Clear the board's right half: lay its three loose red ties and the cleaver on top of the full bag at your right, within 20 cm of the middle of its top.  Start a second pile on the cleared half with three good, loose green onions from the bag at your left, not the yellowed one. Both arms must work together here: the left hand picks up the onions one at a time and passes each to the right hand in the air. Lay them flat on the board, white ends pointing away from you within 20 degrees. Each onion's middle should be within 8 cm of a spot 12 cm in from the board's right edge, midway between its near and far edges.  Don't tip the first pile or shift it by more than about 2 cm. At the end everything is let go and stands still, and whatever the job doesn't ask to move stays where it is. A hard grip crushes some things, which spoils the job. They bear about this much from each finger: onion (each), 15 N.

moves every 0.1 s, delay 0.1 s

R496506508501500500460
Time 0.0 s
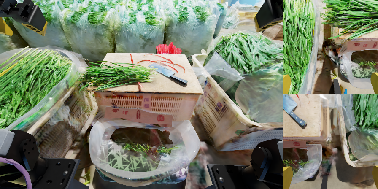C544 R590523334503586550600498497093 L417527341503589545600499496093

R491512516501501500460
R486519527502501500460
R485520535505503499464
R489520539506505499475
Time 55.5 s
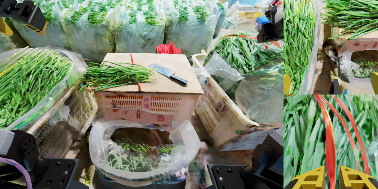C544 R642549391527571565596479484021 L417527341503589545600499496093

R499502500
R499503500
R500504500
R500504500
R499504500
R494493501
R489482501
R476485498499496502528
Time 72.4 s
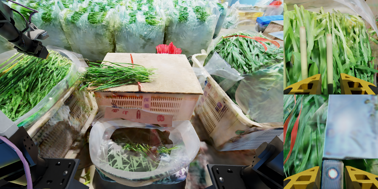C544 R663546371522577560597480489025 L380567385501586551597510480018

R498498501 L502509500
R498499501 L502509500
R498500501 L502509500
R498500501 L501509500
R498500501 L501509500
R498500501 L501509500
R498500501 L501509500
L501509500
L501509500
L501509500
L501509500
L500506500
L500503500
L500503500
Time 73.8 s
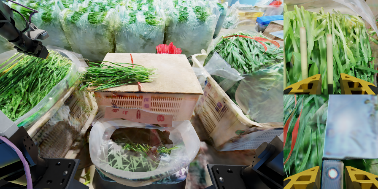C544 R663545371523577560597480489025 L380567385501586551597511480018

L500503499
L500504498497500499490
L500504498497500499490
L500504497497500499495
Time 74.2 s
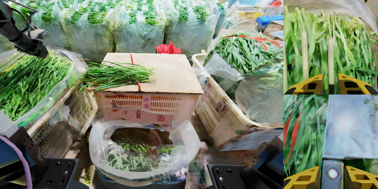C544 R663545371523577560597480489025 L380567386501586552597510480007

L500504496497500499500
L500504496
L500504496
R500500500500500500517 L500504496
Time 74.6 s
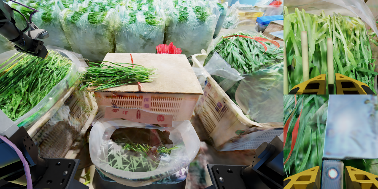C544 R663545371523577560597480489025 L380567386502586551597510480007

R500500500500500500517 L500504496
R500500500500500500514 L500504496
R499506499 L500504496
R500513499496500502500 L500504496
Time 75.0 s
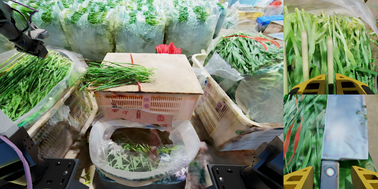C544 R663542371524574563597478489041 L380567386502586551597510480007

R500515499496500503500 L500504496
R501514499496500503500 L500504496
R500514499496500503500 L500504496
R498505500496500502500 L501491494
R496496500496500502500 L502479492
R496488500497500502500 L503467490
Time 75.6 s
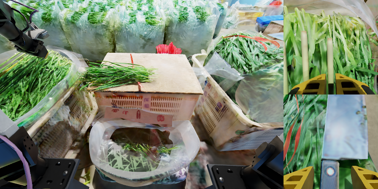C544 R663541372524575562597478489041 L380567386502587550597509480006

R493484500497500502500 L503455489
R493494500496500503500 L502457492
R493506499495501504500 L501466495504500502500
R494516498494501504500 L501476495503500501500
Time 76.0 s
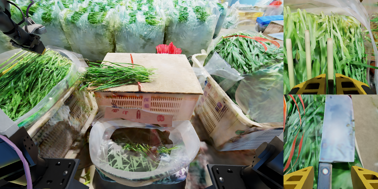C544 R662532372525573564597476489041 L381562384503589546598507480006

R497518499494501504500 L500477497504500502500
R498516499495501503500 L499476498505500502500
R499515500496501503500 L498475500506500502500
R499511500497501502500 L498475500506500502500
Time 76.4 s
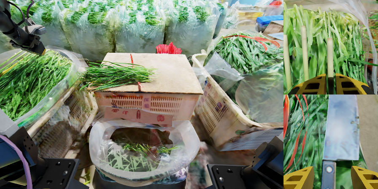C544 R661535372523575562597479490041 L381562383504589545598506480006

R500507500 L499476501506500502500
R500504499 L501478500505501502500
R501503499 L501483500504501502500
R501503499 L501490500
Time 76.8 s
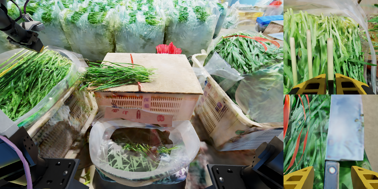C544 R661536372522576561597479490041 L381556383502587549598509480006

R501502500
R501502500 L501503501
R501502500 L500504501
L500503501
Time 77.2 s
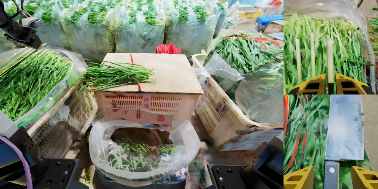C544 R661536372522576561597480490041 L381555383502587549598509480007

L500503501
L501503501
L500503501
L500503501
L500503501
L500503501
R489500499500500501490 L500503500
R478501500501500503490 L500504500
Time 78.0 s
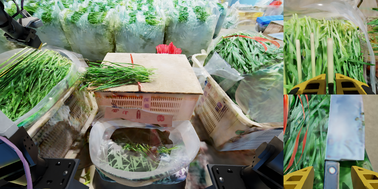C544 R661537372522577560598480490037 L381555383502587550597510479007

R464500500502499504494 L500504500
R456482502506499501500 L500504500
R455478502508500501500 L500504500
R458475503509500500500 L500503500
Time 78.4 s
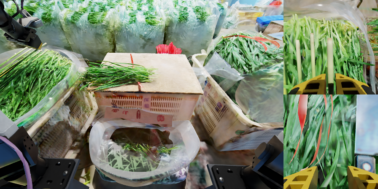C544 R647545371513582556599490492031 L381555383502587550597509479007

R460473503511501500500 L500504500
R460473503511501500500 L500503500
R471473503511501499500 L500504500
R471473504511501499500 L500503500
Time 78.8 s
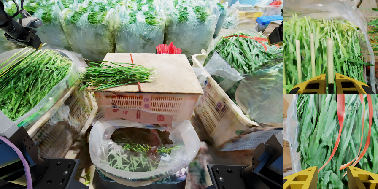C544 R633545371508582557600495493031 L381555384502587550597509479007

R469476503510502499500 L500503500
R460478502510501501500 L500502500
R469476503510501500500
R471475503511501500500
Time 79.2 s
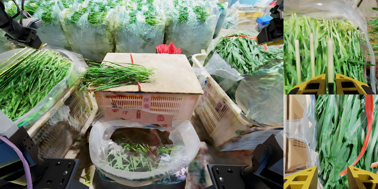C544 R621545371504581558600500493031 L381555384502587549597509479007

R469477503511502500500
R461480502510501501500
R469478503510501500500
R471476504511502501500
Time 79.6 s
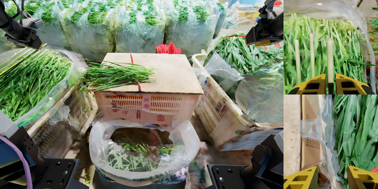C544 R609545371500581559600504494031 L381555384502587549597509479007

R470478503511502502500
R462480502510502503500
R469478503510501501500
R471477503511502502500 L508499499
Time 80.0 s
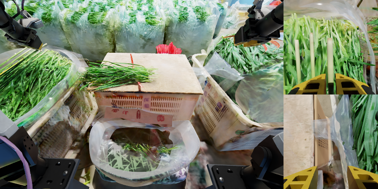C544 R597546371497580560599508495031 L381555384502587549597509479007

R470478503511503502500 L516497499
R462480502511502503500 L521496497
R470479503511501502500 L519492498
R472478503511502503500 L524484498503498501500
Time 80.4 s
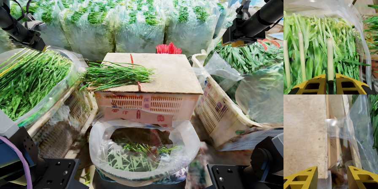C544 R585546371493579561599512496031 L387559383506589546597506476007

R470478503511503503500 L529475497504496503500
R463479503511503504500 L537471496505496503500
R470478503511502503500 L528471498506496504500
R472477503511503504500 L526474498505495503500
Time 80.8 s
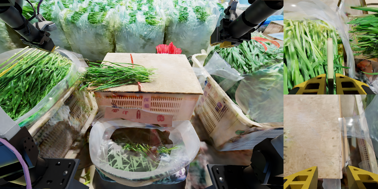C544 R574547371489578561599516496031 L399557383508589545597505474007

R471478503511503504500 L526478499504494501500
R463478503511503505500 L533480499503493500500
R470478503511502504500 L527480498504494501500
R472477503512503505500 L529479498504493499500
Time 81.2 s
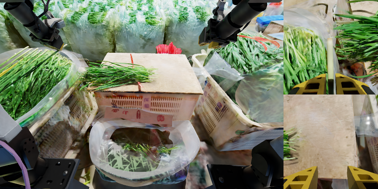C544 R562547371486577562598520496031 L410556384509589545597503475007

R471478504512504506500 L529479498503492498500
R463477503512503506500 L534479500503492496500
R470476504512502505500 L527480499503493497500
R472477505511503506500 L528479500503493497500
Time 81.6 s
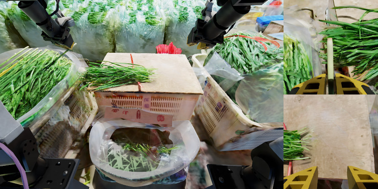C544 R550547371483575564597524497031 L421555384512589544597498477007

R471479506511504507500 L529479500502492496500
R463480506510503507500 L536478502502492495500
R469482506510502506500 L528478502503493497500
R470484508509503506500 L528481503502493496500
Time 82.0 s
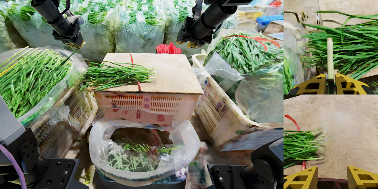C544 R539545369479572566596529498031 L433553385516589544598493479007

R468484510509504507500 L528484504501492496500
R460485510509503508500 L535485506501492495500
R468482510509502507500 L528489505501493496500
R469477513511503508500 L528493505499493496500
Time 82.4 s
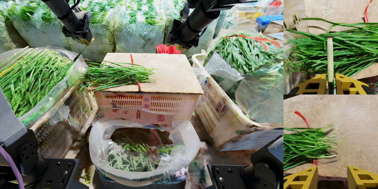C544 R528548368477572565595532498031 L445550385520588544597487481007

R465472514512504509500 L529493506499492496500
R456472514512503510500 L535491508500492495500
R465473512511502508500 L528491505500494496500
R467475513510503509500 L528491505500493496500
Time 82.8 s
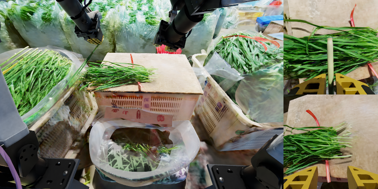C544 R517548369473570567593537499031 L456550387524587542597481484007

R465474513511504509500 L529490507500492495500
R456473512511503510500 L536490508500492494500
R464475510510502509500 L529492505500494496500
R468475511510503509500 L527492505500494496500
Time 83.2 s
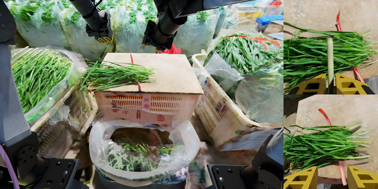C544 R505548369470567568591540500031 L467550388528586542596475486007

R472474512510504509500 L523491505500493496500
R470473513510503509500 L524491507500493496500
R470475510510502509500 L523492505500494496500
R476475510509502508500 L518493503500495497500
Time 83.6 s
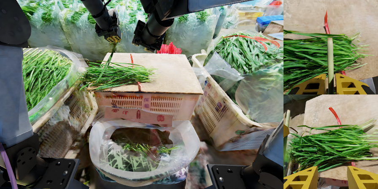C544 R497547370468565569590544500031 L476549390531586542595471489007

R481475510509503508500 L513493503500495498500
R483474510509503507500 L510492503501495498500
R485475510509502507500 L510492504501496498500
R485476509508502507500 L510492503501496499500
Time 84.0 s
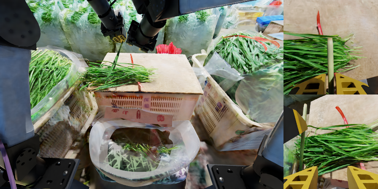C544 R493547370467563570589546500031 L479549390532585541594468492007

R486477509508502506500 L510492504501496499500
R485476509508502506500 L509493502501496499500
R486477509508502506500 L507493502501496499500
R490477509508502506500 L504493502501497500500
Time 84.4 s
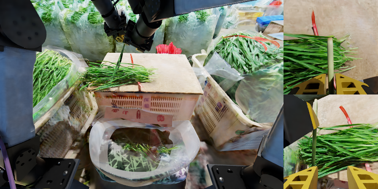C544 R490547370467563570588547500031 L483549390533585541594467493007

R493478508508502505500 L502493503502497500500
R494477508508501505500 L501494502502497500500
R494477508508501505500 L500494502502497500500
R494477508508501505500 L500494502502498500500
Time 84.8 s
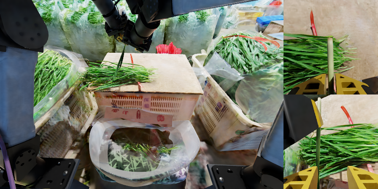C544 R489547371467562571588547500031 L483549390533585541594466493007

R494478508507501505500 L500494501502498500500
R495480507507501505500 L500494502502498501500
R496484505505501503500 L500494501
R498491502503500502500 L500494502
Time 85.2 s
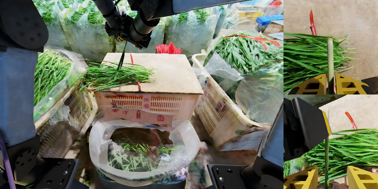C544 R488543373465557574586551501031 L484548390533585541594466494007

R500495501 L498495502
L498496502
L498498500
L499500500
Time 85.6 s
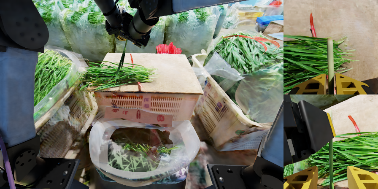C544 R487541373465556575586552502031 L484547391533584543594466494007

R501501499
hold
R501501499
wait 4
R496507504
R492511508
R490513509
R488516511
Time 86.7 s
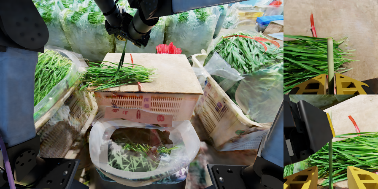C544 R487543374465556575586551502031 L484547391533584543594467494007

R488515511
R488511511
R489507510
R489506508
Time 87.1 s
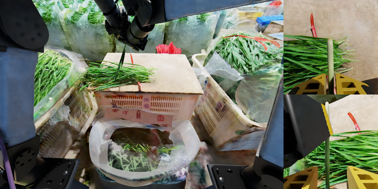C544 R485547376465557575586551502031 L484547391533584543594467494007

R489507507
R489509506
R489510505
R490508504
